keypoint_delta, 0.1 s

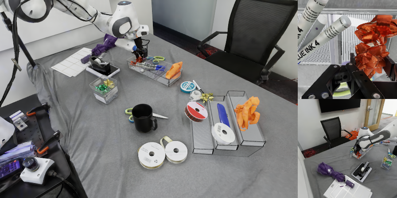R -93 581 988, 12 98 13, -74 0 68, 49. Camera 625, -5 68 73, 100 7 0

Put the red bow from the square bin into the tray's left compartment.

R504503501475499532532498479
